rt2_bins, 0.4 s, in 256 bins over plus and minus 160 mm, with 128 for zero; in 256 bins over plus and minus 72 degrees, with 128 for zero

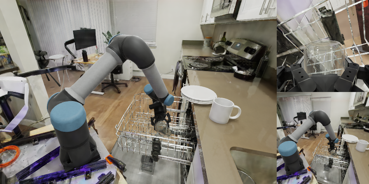R 504 -24 -209, -48 -74 -47, -60 67 -44, 73. Camera -33 -489 405, 53 72 -44, 81 -59 0

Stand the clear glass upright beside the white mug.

0 122 127 174 127 127 128 155
